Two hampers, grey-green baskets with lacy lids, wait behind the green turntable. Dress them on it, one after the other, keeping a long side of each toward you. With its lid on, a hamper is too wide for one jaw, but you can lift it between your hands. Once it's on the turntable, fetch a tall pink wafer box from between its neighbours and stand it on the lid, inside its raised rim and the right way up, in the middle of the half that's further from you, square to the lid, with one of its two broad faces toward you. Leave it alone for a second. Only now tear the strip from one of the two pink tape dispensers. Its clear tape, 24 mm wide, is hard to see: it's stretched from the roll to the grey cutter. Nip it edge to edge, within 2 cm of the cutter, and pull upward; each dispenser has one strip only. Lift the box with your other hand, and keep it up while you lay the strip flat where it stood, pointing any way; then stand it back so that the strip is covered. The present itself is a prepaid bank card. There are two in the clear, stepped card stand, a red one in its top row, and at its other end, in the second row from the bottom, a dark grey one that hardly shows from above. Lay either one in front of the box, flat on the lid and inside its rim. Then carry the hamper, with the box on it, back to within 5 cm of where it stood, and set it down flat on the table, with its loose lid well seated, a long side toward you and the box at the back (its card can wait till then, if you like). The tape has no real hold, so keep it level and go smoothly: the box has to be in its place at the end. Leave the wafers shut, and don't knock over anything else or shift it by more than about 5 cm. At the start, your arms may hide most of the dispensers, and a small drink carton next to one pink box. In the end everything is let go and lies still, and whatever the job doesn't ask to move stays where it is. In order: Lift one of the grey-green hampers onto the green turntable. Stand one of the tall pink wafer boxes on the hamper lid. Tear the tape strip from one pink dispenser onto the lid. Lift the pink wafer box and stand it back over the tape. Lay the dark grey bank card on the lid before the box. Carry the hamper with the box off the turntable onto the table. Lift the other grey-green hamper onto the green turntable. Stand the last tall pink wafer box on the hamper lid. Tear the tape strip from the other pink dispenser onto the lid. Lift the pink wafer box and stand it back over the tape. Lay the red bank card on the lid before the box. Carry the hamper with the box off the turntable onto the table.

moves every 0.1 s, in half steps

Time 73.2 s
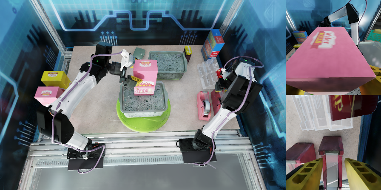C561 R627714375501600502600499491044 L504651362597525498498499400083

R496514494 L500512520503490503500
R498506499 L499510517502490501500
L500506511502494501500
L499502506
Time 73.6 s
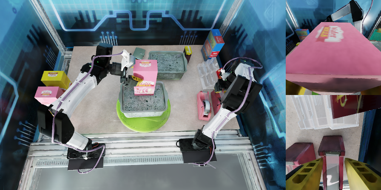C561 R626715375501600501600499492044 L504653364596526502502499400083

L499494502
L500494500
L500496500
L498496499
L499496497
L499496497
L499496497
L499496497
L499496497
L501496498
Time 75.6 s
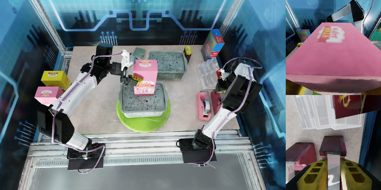C561 R626716375500600501600500492023 L504653364596526503503500400083

R501438498
R501412498
R502398501
R505394504506500496490
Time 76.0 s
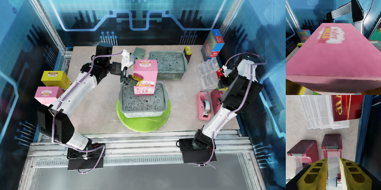C561 R627707377500600501600500493023 L504652364596526503503500400083

R497426492
R490454482
R491468485
R497468492
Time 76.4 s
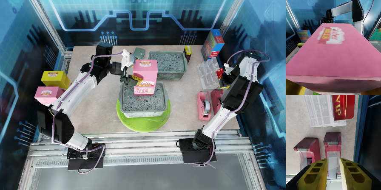C561 R626703376499600500600501493023 L504652364597526503503500400083

R500468496
R501472498
R501478498
R500484500
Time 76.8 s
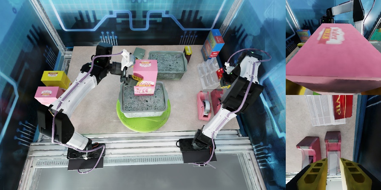C561 R626700375499600501600501493023 L504652364597526503503500400083

R502490501
hold
hold
hold
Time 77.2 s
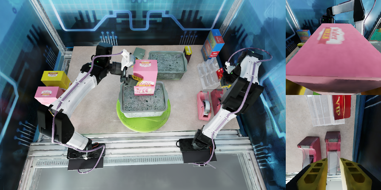C561 R626699375500600501600500493023 L504652364597526503503500400083

L498500499500500500470
L498500499500500500470
L498500499500500500484
L499502502499498502491
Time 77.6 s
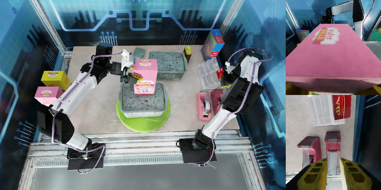C561 R626699375500600501600500493023 L504652364597526502502500400062

L499502502499498502492
L499502502499498502492
R470494499503496499490
R440488497503490499490
R395478490508484497490
R364474485508482497490
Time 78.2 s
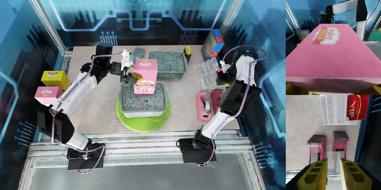C561 R615695375501600504600499501023 L504652364597526502502500400061

R350474483510482498490 L500482500503500499490
R348474486512484499490 L500460500506500496490
R348478482511486500490 L500422496509502495490
R349478480510488502490 L501384494513504491490
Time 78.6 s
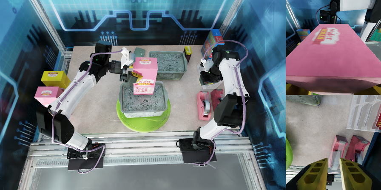C561 R588688373501599514598496519023 L504647364596527503503500400061

R350478476507490503490 L496362489514504489490
R351478475507490503490 L489368486510502492490
R353480471505490504490 L463408475500490496490
R355472476506490505490 L438440468495480498490
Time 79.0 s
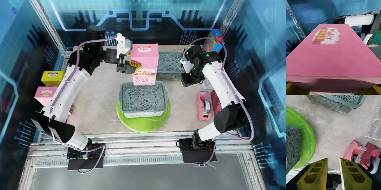C561 R562683369496598518594497534023 L501627361597523507505507400061

R354466483508492506490 L398474454493462497490
R353466486507492508490 L370480437500450496490
R350484487502492505490 L360492426500446496490
R348500486498492504490 L365496430499446497490
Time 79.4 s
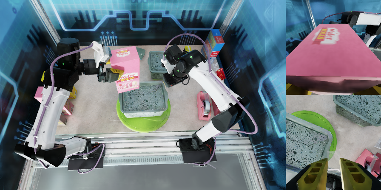C561 R536675365488596524589500546023 L480625351592524532532504405061

R347510488497490501490 L386512451494452499490
R347512488497490501490 L405530468487458501490
R370526492496492498490 L446532489487476499490
R391540495495494496490 L477526498492490499490
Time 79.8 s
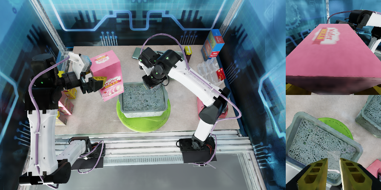C561 R511674361483596522583502556023 L465627345582527551553499415061

R434554501496500494490 L499512502
R460556506498504495490 L503504503503504497490
R480544511499506497490 L503498503507504499490
R485540513499506497490 L502498505507504499490
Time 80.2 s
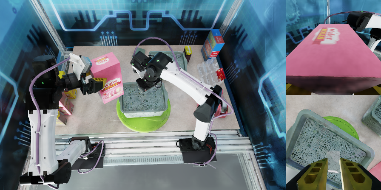C561 R507678360485597519582501558023 L465629345581529551554497416061

R483534512 L503494503509504500490
R483532512 L503490503510504498490
R485532513 L504488502510504498490
R485532513 L503486499510504498490
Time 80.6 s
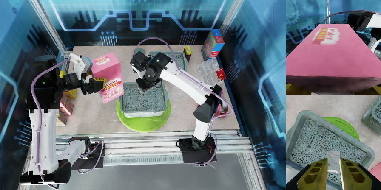C561 R506679360485597520582501557023 L465630346582528550553497415061

R487530509 L503486497507504499490
R490522507 L502490496
R494510504 L501494498
hold
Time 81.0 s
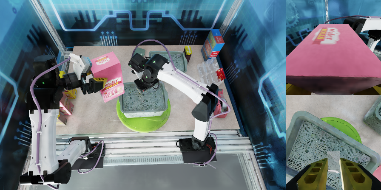C561 R505682362486597520583501556023 L466628345583526550552499414061

hold
hold
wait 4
R501510498
R500520500
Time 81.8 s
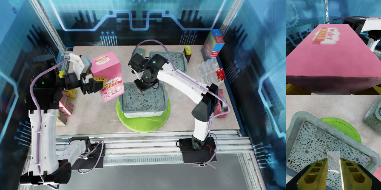C561 R505683362487597519583500556023 L466628345583526550552500414061

R500520500
R497514503 L499504502
R494510504 L499504502
R494510504 L499504502
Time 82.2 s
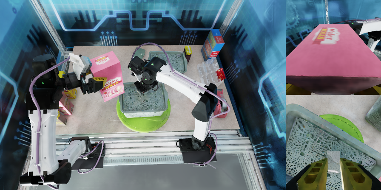C561 R505688361488598518583500556023 L466628345583526550552500414061

R497510503 L499504502
R496500505504500506490 L499504502
R497500503504500506490
R497500503504500506490
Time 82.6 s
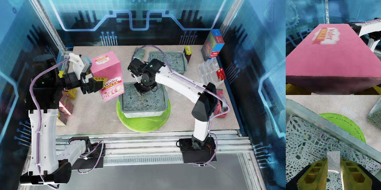C561 R505690362488598518583500556023 L466628345583526550552500414061

R497496503504500506490
R499490502504500506515
R499492502505500504515
R499492502505500504513
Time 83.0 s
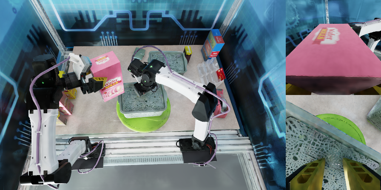C561 R505691362488597519583499556036 L466628345583526550552500414061

R498492499
R498492499
R498492499
R498492499
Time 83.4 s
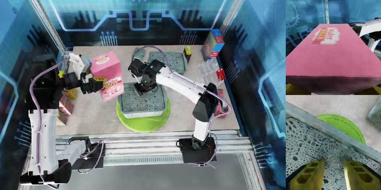C561 R505691362487597520583499556036 L466628345583526550552500414061

R498492499
R498494499
R498494499
R498494499
R498494499
R501494498
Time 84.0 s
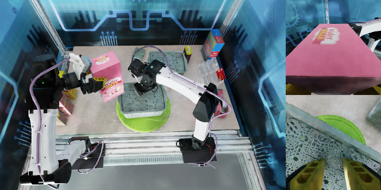C561 R504691362487597520583500556036 L466628345583526550552499414061

R501496498
R501496498
R501496498
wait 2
R501482498
R501466498
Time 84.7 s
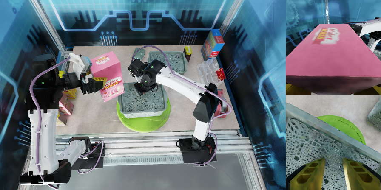C561 R504690362486597521583500556036 L466628345583526550552499414061

R515444507502502501500
R531430514506504501500
R572440530512508497500 L524504511500508500490
R607448546520512496500 L547508521500516500490
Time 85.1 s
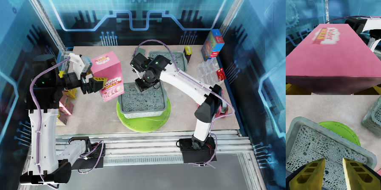C561 R507680364482595525584501554036 L467628345583527548550499414061

R638460569525516494500 L583514540503528499490
R653480580527516488500 L605514554505534498490
R647502593528514486500 L617516572505536498490
R637514601531510485500 L623514577506536496490
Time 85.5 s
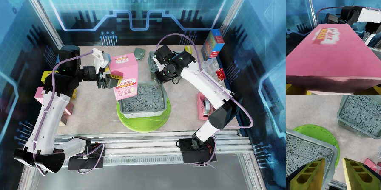C561 R531676374488592537590494543036 L484635352592530526529494405061

R632522606531508485500 L613508571511532496490
R629522609531508485500 L601488552519532491490
R628526610532508484500 L573482533525524489490
R627528612530506483500 L554492518523520488490
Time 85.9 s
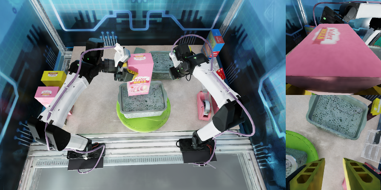C561 R554682387497589546593485533036 L498643362594531514517492402061

R628532610531506481500 L531498503520514489490
R627532612531508481500 L522506495516512490490
R626540614529508480500 L517508492512510492490
R627546617527508479500 L513498491510510492490
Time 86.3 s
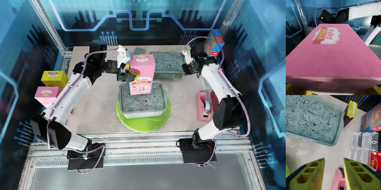C561 R574687400507582557594476524036 L500646363595530513515495401061

R628558619523510478500 L512484488512510492490
R629566617521512477500 L512482488512510492490
R625566618521512477500 L510484487510508493490
R622566614523514478500 L510484487508508493490
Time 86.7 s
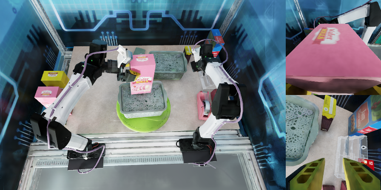C561 R593698415518577561593467515036 L500645363595528512514497401061

R606560600521514479500 L509488489507506494490
R593548590520512480500 L507490490504504495490
R564524568518508484500 L501490494
R543502550517504488500 L498492495
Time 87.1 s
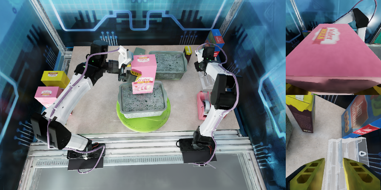C561 R604707424525573563592461509036 L502644362596526510511499401061

R528486539516504490500 L497492497
R525488531510504492500 L497494497
R523494526508504493500 L497496497
R522496523505504494500
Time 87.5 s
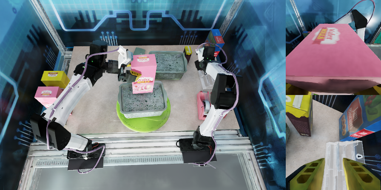C561 R605706426526570566591459507036 L502643362596525510511500401061

R520498520505502494500
R516502514
R508502506 L501502503
R503502503 L501502503
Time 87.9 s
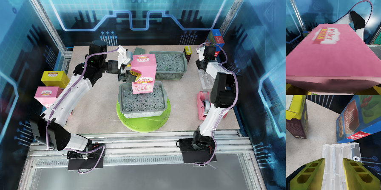C561 R607706428529568567590457505036 L502643362596525510511500401061

L501502503
L501502503
L501502503
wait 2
R503510499 L501508503502502501490
R509520500 L500514504504504500490
R516532498 L500526504507504499490
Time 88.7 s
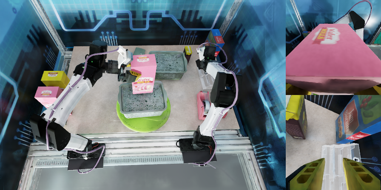C561 R608706429529568568590456505036 L502644362596525510511500401061

R520544496499502502500 L500538504509504500490
R518552495 L499540502506504501490
R513562491 L498532499506502501490
R508562488494496504500 L499512497509502500490
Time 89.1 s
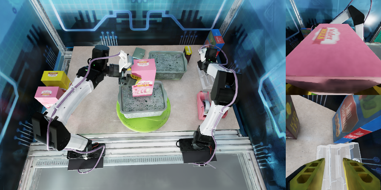C561 R613711430532566568590455502036 L502651362596527510510498401061

R504556486494496504500 L498502499510502498490
R499540488496494505500 L498498499509502500532
R492530488497494503500 L498500499507502499532
R488528488496494505500 L496500498504502500521
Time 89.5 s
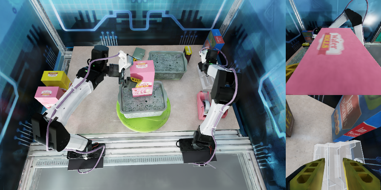C561 R615713430533566568589455501036 L502649362596524510510503401091

R487528485496496505500 L496510498
R485530484493496506500 L498518499
R486532483493496506500 L500518500494500504500
R487526485493496506500 L500518500494500504500
